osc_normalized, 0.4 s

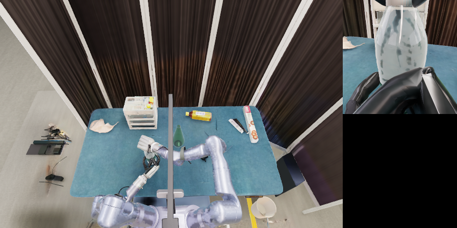R 384 149 207, 0 0 -100, 35 94 0, 28, tips -18 92 115, -35 117 141, -30 78 86, -50 76 81, -58 75 62. L 373 146 116, 95 27 -14, 28 -96 3, 57, tips 11 83 124, 25 132 144, 26 79 86, 39 79 72, 57 73 66. Camera -123 -21 1310, 57 3 -82, 3 -100 -1

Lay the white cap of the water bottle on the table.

[0.007, 0.005, 0.014, 0.006, -0.003, 0.620, 1.00, 0.000, 0.000, 0.000, 0.000, 0.000, 0.000, 0.000, 0.000, 0.000, 0.000, 0.000, 0.000, 0.000, 0.000, 0.000, 0.004, 0.006, 0.000, -0.006, 0.002, -0.091, 0.76, 0.000, 0.000, 0.000, 0.000, 0.000, 0.000, 0.000, 0.000, 0.000, 0.000, 0.000, 0.000, 0.000, 0.000, 0.000]
